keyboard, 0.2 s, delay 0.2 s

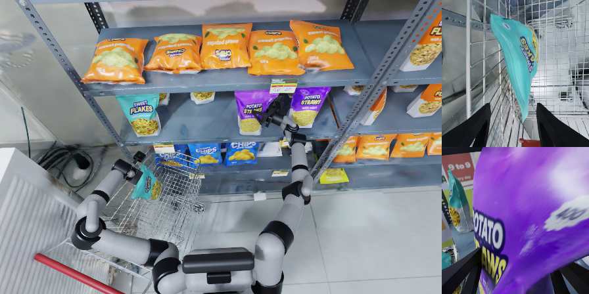R 159 957 789, -86 -5 51, 50 17 85, 63. L -427 1160 537, -5 96 27, 88 16 -44, 44. Camera 1124, -1 86 52, 100 1 0

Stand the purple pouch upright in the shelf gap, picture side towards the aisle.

R> a1 w1 x40 L> d1 r1 w2
